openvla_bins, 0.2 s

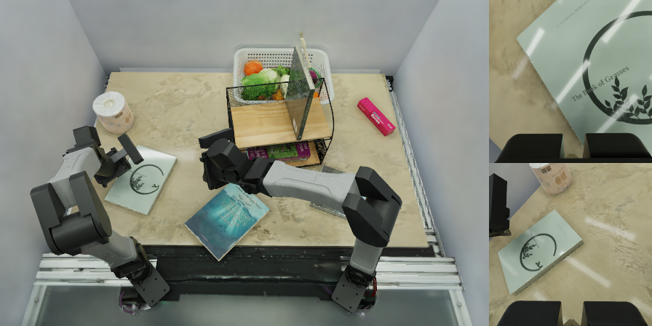R -112 47 900, -63 -11 77, 75 -34 57, 0. L -432 50 991, -1 15 99, 58 81 -12, 0. Camera 939, 1 -49 -87

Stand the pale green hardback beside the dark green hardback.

90 132 141 127 112 134 0 131 124 125 114 152 102 0
